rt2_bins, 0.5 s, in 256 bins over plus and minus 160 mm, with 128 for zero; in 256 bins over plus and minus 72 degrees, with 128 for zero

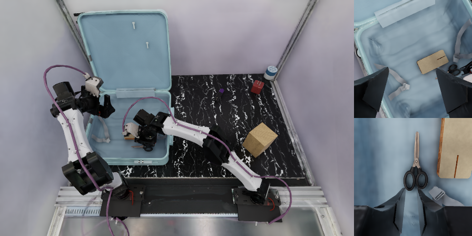R 226 212 71, -2 52 -85, 100 3 0, 21. L 318 384 267, 74 -34 -58, -42 -91 1, 86. Camera -197 10 958, 55 5 -83, 4 -100 -4

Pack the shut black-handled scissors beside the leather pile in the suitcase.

0 115 99 171 144 128 129 196 128 128 128 128 128 128 1
